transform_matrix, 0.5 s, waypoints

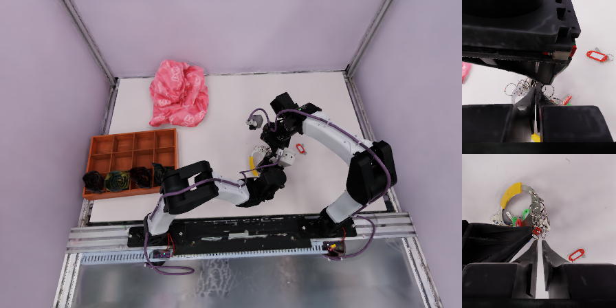R 279 -130 108, 12 38 -92, 93 -37 -3, 9. L 262 -113 100, 95 -28 -14, -31 -89 -32, 2. Camera -177 47 947, 47 -2 -89, -5 -100 0
right matrix: 0.347 0.930 0.121 0.279 0.848 -0.366 0.384 -0.130 0.402 -0.031 -0.915 0.108; gripper: 0.009
left matrix: 0.040 -0.314 0.949 0.262 -0.349 -0.894 -0.281 -0.113 0.936 -0.320 -0.145 0.100; gripper: 0.002

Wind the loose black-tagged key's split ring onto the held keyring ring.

right matrix: 0.282 0.941 0.185 0.284 0.766 -0.337 0.548 -0.122 0.578 -0.013 -0.816 0.116; gripper: 0.008
left matrix: 0.086 -0.343 0.936 0.260 -0.204 -0.925 -0.320 -0.109 0.975 -0.163 -0.150 0.101; gripper: 0.000
